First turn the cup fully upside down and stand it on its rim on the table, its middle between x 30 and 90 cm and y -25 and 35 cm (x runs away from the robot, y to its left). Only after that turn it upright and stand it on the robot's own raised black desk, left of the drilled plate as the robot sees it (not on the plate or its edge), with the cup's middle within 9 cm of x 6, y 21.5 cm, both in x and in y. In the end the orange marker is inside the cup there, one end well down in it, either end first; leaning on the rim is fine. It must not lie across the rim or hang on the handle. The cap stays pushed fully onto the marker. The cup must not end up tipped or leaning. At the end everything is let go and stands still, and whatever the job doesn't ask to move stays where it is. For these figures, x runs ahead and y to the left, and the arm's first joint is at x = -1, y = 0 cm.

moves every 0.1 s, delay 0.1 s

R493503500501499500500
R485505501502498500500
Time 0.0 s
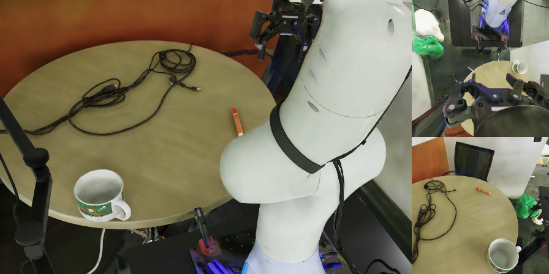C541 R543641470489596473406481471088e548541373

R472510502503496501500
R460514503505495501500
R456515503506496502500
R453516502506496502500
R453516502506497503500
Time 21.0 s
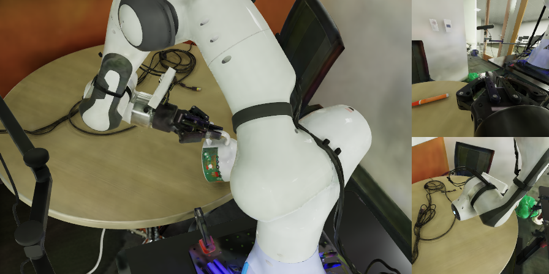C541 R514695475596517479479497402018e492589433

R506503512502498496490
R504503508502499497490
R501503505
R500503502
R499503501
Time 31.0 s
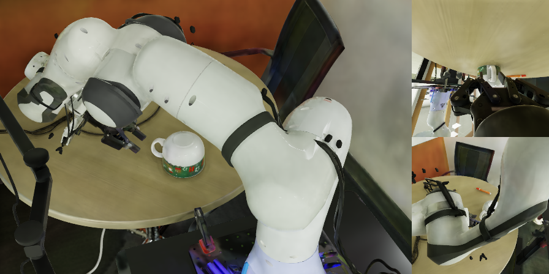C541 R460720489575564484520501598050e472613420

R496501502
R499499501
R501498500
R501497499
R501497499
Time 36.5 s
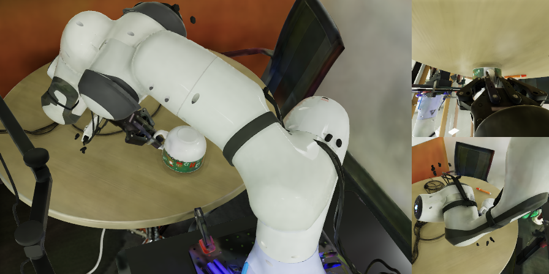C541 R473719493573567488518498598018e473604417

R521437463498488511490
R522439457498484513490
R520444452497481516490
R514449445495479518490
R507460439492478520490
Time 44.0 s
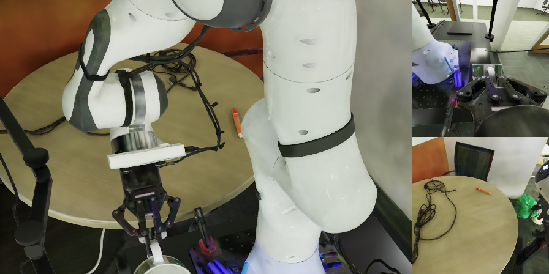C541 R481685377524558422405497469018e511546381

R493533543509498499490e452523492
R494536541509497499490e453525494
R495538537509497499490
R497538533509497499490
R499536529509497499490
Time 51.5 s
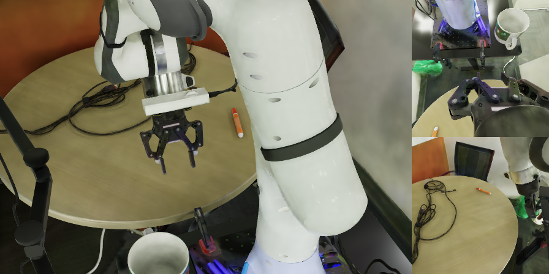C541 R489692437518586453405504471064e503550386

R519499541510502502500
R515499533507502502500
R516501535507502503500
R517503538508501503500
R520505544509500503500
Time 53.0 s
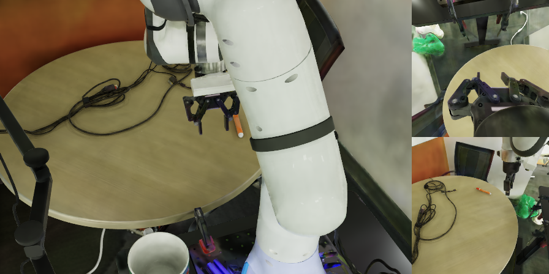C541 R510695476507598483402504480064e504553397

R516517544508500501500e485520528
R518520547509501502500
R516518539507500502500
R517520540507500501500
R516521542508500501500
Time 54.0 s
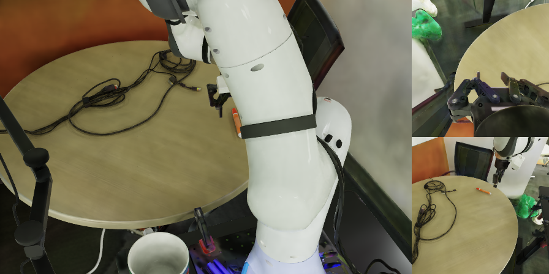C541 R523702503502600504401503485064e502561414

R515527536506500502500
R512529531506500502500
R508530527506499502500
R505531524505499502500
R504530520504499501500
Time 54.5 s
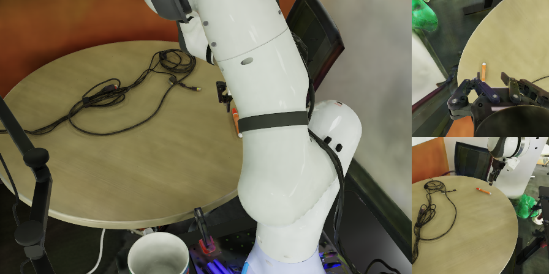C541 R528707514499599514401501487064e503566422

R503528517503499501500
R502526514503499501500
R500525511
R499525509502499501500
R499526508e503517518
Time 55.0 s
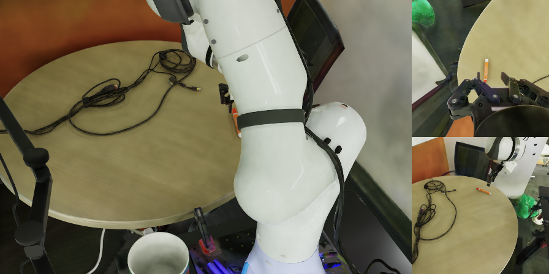C541 R530711518499598518401501488064e504570427

R499526507502499501500e504517518
R499525506
R499522504
R499520503
R498518503
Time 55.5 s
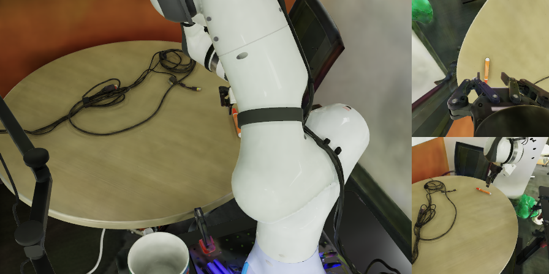C541 R530714520499598520401501488064e505572429

R498518502
R498518502
R498518502
R500516502
R501511502
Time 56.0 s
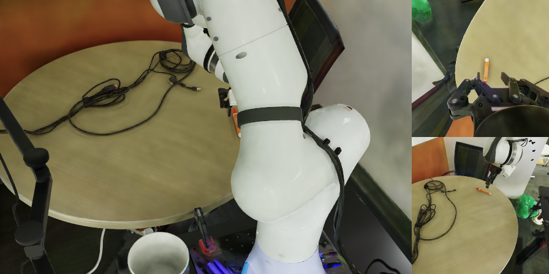C541 R529716520498598520401500487064e505573430

R500506502
hold
R499497501
R499496499
R500497498
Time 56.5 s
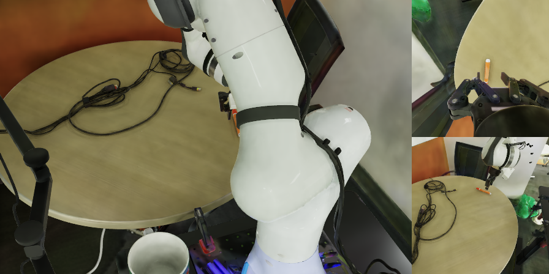C541 R530719521498598520401501487064e505575432

R500497498
R500497498
R500497498
R500497498
R500497498
R500497498
R500498497
R500498497
R500499497
R500500498
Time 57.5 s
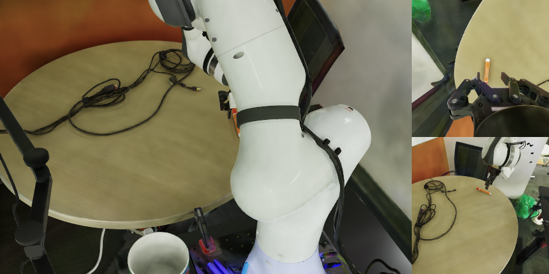C541 R530719521498598520401500487064e505575432

hold
hold
R500506501
R500512502
R500521504
R500529505
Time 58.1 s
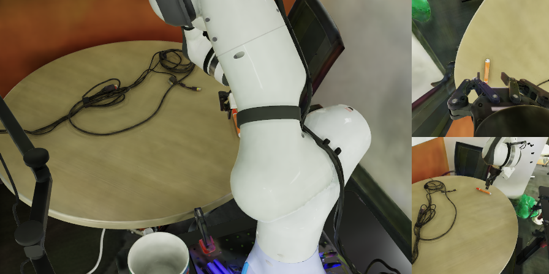C541 R529719520497598520401500487064e505575432

R502532508
R503531511
R502528512
R501525513
R501522512
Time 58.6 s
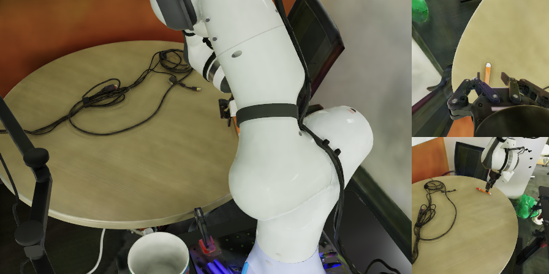C541 R530726519496598519401499486064e505579435

R501521512
R501520511502500499500
R501520511
R501519510
R501517509
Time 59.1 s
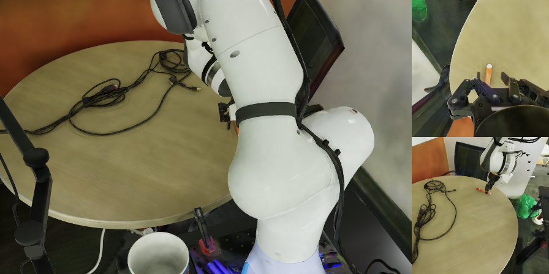C541 R530729521496598520401499486064e505582438

R501514509
R501512508
R501511508
R501511507
R501511507
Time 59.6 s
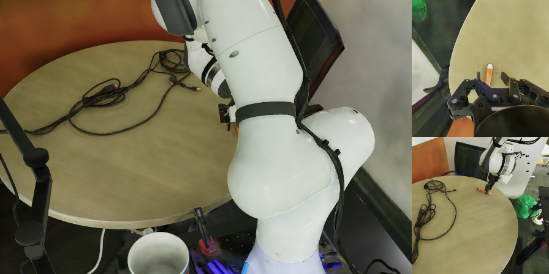C541 R530731521497598520401499486064e506583439

R501510506
R501508505
R500505503
R500501502
hold
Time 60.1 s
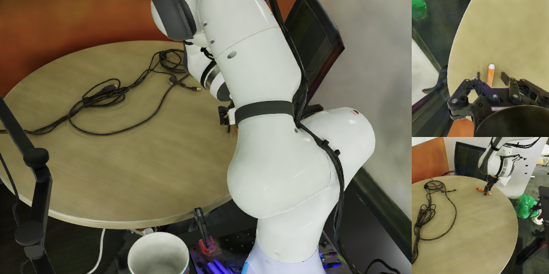C541 R530734523498598521401500486064e505586440

R499497500
R499497499
R499498498
R500498498
R500498498
R500498498
R500498498
R500498498
R500498498499500501460
R499498498499500501460
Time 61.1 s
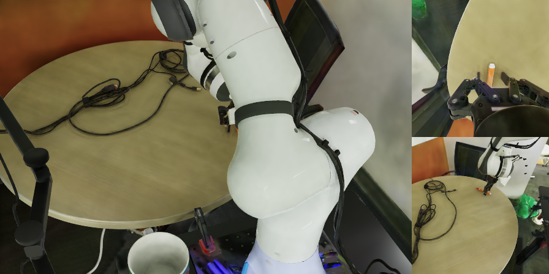C541 R530734523498598521401501486063e505587440

R499498498499500501460
R499498498499500501460
R499497496499500500460
R499498496499500500469
R499498497499500500479
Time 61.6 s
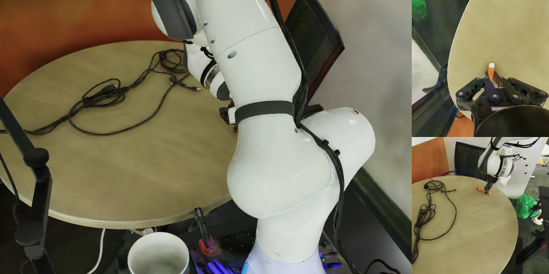C541 R530733523497598521401500487018e505586440

R499499497499499500484
R499499498499499500484
R499499498499499500484
R499499498
R499499498
R499499498
R499499499
R499494499
R500489499
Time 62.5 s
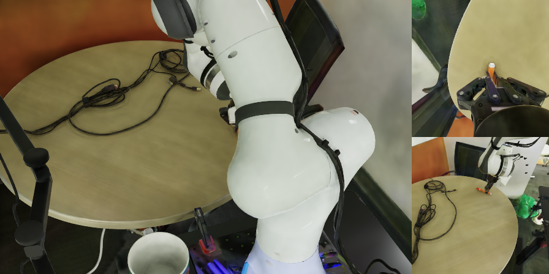C541 R530732523497598521401500486015e505585439

R498476495
R497465491498501500490
R491457476495501500490
R486453462492501499490
R481453447490501499490
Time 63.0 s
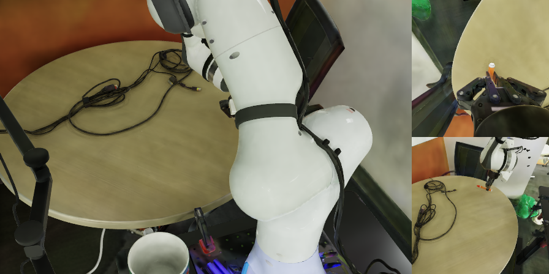C541 R529723520498598518401501483015e504578434

R478453438488501498490
R477454433487501498490
R478454432487500498490
R478454434488500498490
R478453436489501498490
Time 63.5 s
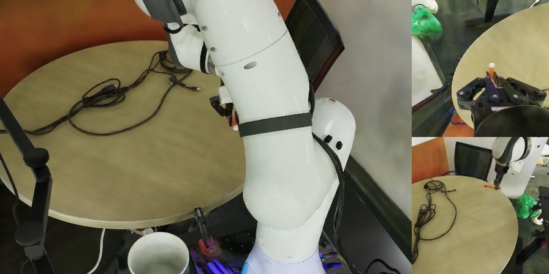C541 R523707498504600501402504480015e502562415

R477453438489501499490
R475453439489501499490e561455448
R475455449491501501490e576459459
R478466461493502502490
R479474468494503504490
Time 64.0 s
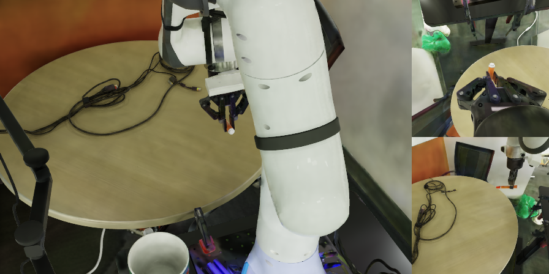C541 R517690472512598485403508476015e513548394

R481476474495503504490
R479468470494502501490e477500453
R476457466494501498490
R475447466496498495490
R477440467498497493490
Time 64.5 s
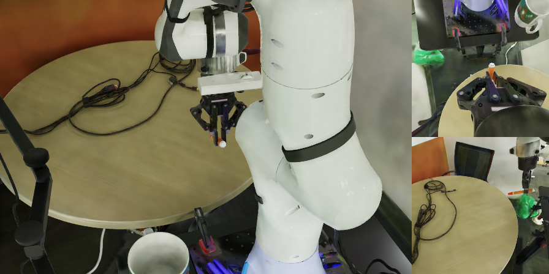C541 R511685452507594467403499477015e520544384

R480445472500497494490
R481453476501497495490
R482461478502498497490
R485471491504499499490
R483477489503499501490
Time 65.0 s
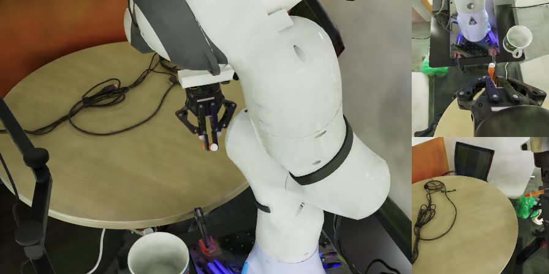C541 R507671433517588456404505473015e510548362

R480481485502499501490
R476482478500499501490e489517460
R477484487e490516465
R477485486503499501490
R476486482502499501490
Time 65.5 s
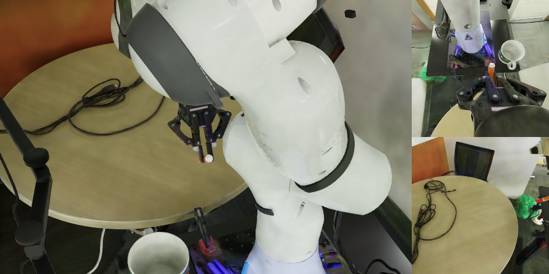C541 R504669421519584450404504472015e509551353

R473487476501500501490
R476488485
R475488484503501501490
R474488480502501501490
R471488474501501500490
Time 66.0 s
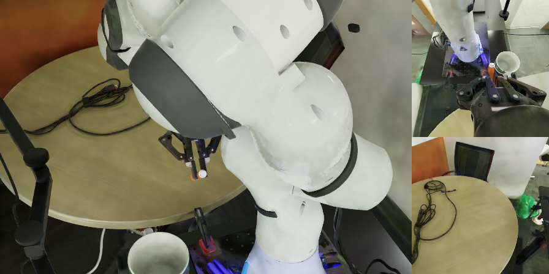C541 R501668408521580444405503469015e509554345

R473489483e499516470
R472490482502501500490e499517469
R471490479501501501490
R470492472500501500490
R473494481
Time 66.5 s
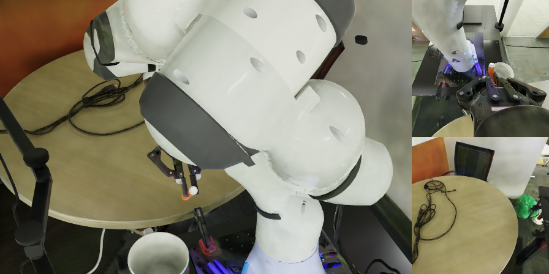C541 R497666394522574437405501468015e512556338

R473494479503501500490e497523467
R471494475502501500490e496526465
R469495470501501499490
R473497480503500499490
R473503479503500499490e494527469
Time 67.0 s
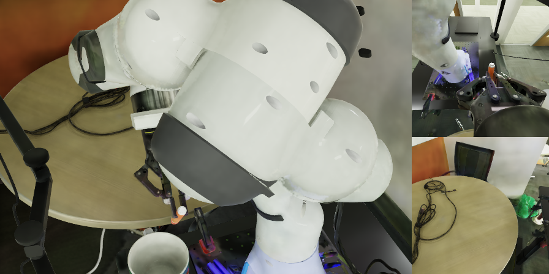C541 R492664380523568431405500468015e513560332

R471508476502500500490e492527472
R474509483
R477522492504500500490
R479533499505501501490
R480530504505501501490e477518494
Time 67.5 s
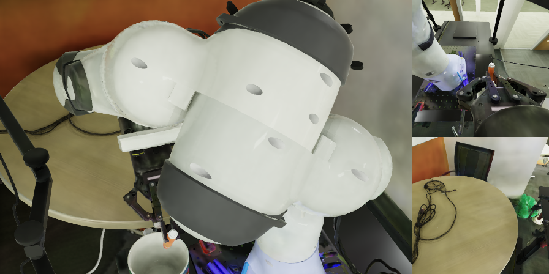C541 R489668370526565428406500466015e512564326

R480534510506501502490e473516499
R480534515506501503490
R480534517506500504490
R481528517506500504490
R481525516506500504490
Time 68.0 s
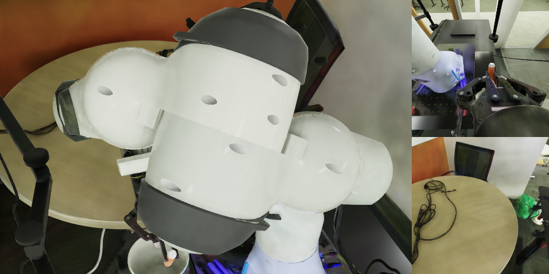C541 R489680368526564427405502468015e505567327

R480522515506500504490
R479521514506499504490
R480519514505499504490
R479518514505499504490
R478515514505500504490
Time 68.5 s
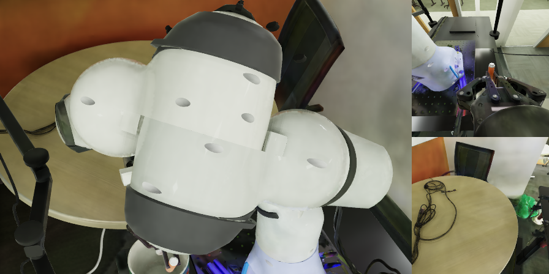C541 R490684369526564428405502468015e502569328

R478515514505500504490
R478515513505500504490
R478514513505499504490
R478512513505499504490
R477510513505499504490
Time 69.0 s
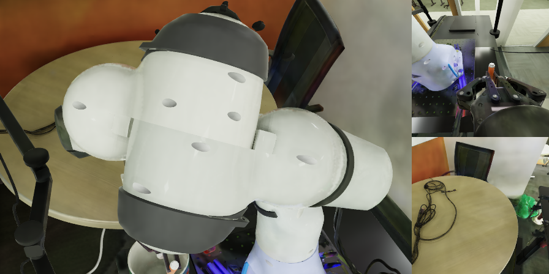C541 R490687369526564428405503468015e499570329

R477508514505500505490
R478508514505500505490
R478508514505500504490
R479508513505500504490
R482506511504500503490
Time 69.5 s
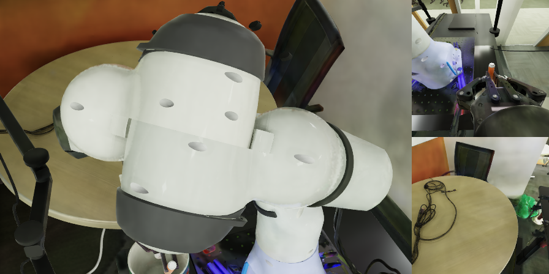C541 R488688370525566429405501467015e499570329

R488503507502500502490
R494502503
R498501500
hold
hold
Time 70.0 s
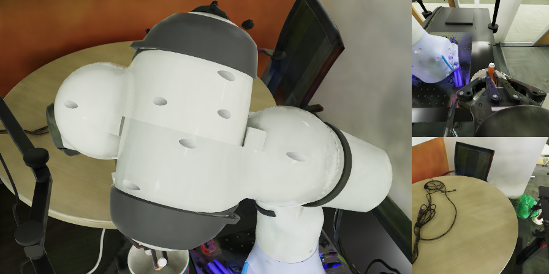C541 R484690372524568431406500467015e497570330

hold
hold
R501500499500500500522
R501500500500500500522
R501500500501500500522
R501500500501500500514
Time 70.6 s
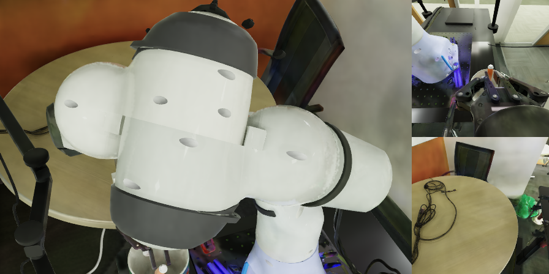C541 R484690372524568431406500467028e498570330

R501500500501500500505
R502499499
R502499499
hold
hold
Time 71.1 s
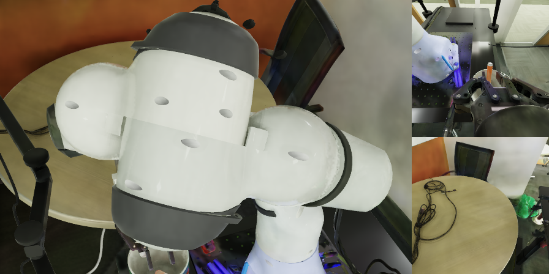C541 R484690372524568431406500467038e498570330

hold
hold
hold
R498495504
R497491507
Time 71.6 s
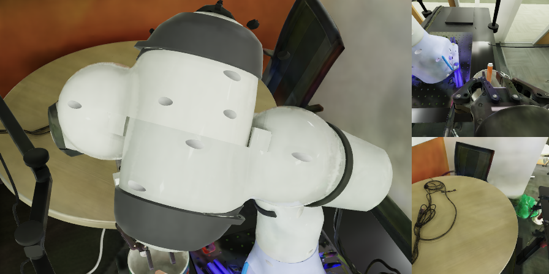C541 R484689372524569431406500467038e499570330

R495477516
R493464523
R492451529498498498500
R490443532498498497500
R492449527497498497500
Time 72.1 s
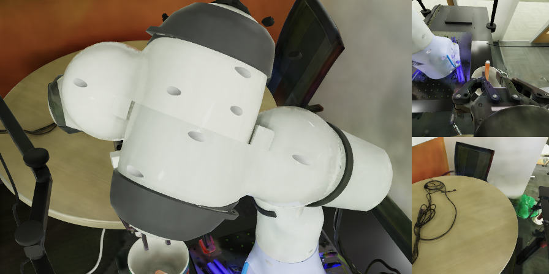C541 R481681379521571432405498469038e499568331

R494457522497498496500
R498471512497498496500
R501481505496498496500
R503487501496498496500
R504489499496498496500
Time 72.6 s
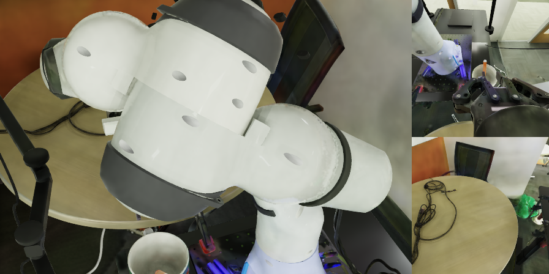C541 R478671386520571433405498469038e499566334

R504490499497498496500
R503490499497498496500
R502492500497498497500
R500494501
R500498500
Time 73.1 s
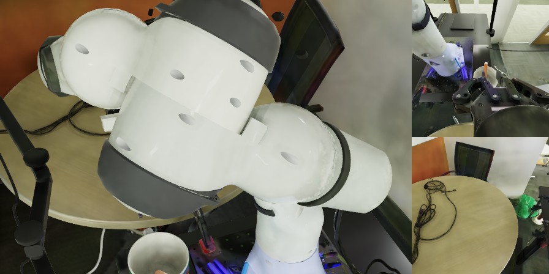C541 R479669386523569431405500468038e498566335

hold
R501502498
R501502499
hold
hold
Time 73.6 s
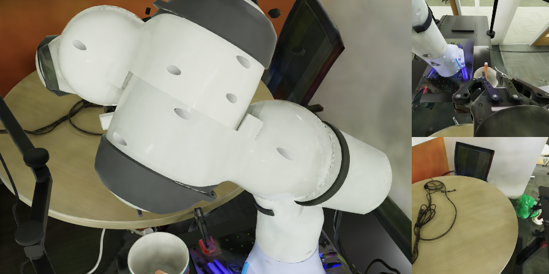C541 R479668386524568431406500467038e498566336

hold
hold
hold
hold
hold
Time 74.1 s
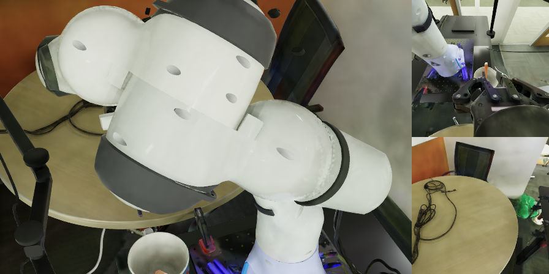C541 R479668386524568430406500467038e498566336

hold
hold
hold
hold
hold
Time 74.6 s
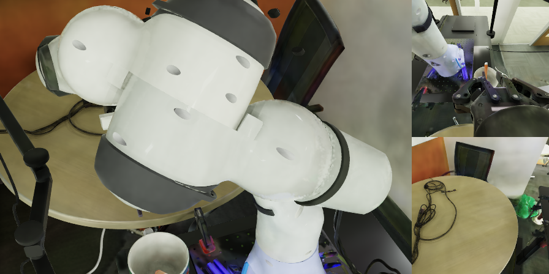C541 R479668386524568430405500467038e497566336

hold
hold
hold
hold
hold
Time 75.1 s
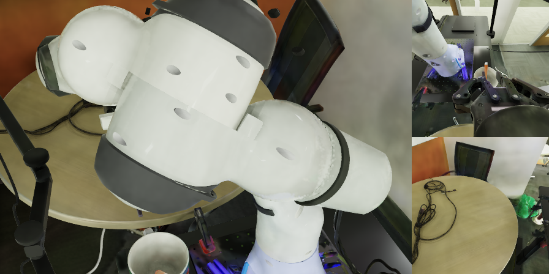C541 R479668386524568430405500467038e497566336

done
